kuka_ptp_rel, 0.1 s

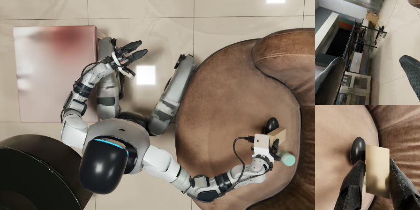R joints 37 -68 -53 17 0 16 56, 148 -525 584, 55 -37 -75, 26 -78 57, 23. L joints -11 23 -12 0 45 -29 -13, 332 34 556, 71 -71 -2, -23 -20 -95, 74. Camera 286 -86 1546, -14 0 -99, 30 -95 -4

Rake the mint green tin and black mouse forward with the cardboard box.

R: PTP_REL {A1 2.35, A2 2.85, A3 -2.40, A4 -8.10, A5 -0.16, A6 5.05, A7 0.71}
R: GRIP(0.0)
L: GRIP(74.2)
